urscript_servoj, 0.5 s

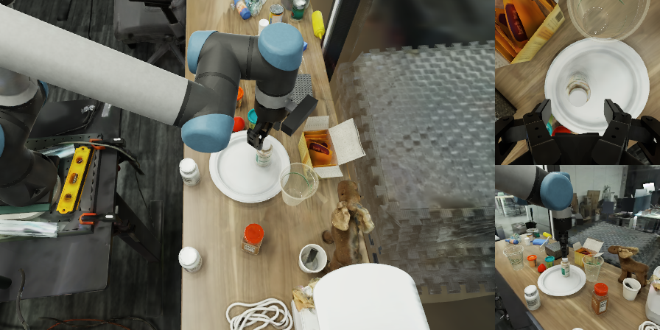R joints -191 -67 92 -115 -90 32, 632 15 137, -1 0 -100, -68 -74 1, 64. Camera 535 -404 827, 6 44 -89, 100 -7 3
servoj([-3.3295, -1.1767, 1.6100, -2.0022, -1.5728, 0.5565])
rq_move(62)

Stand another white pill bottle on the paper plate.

servoj([-3.5536, -1.2788, 1.7584, -2.0499, -1.5730, 0.3325])
rq_move(63)
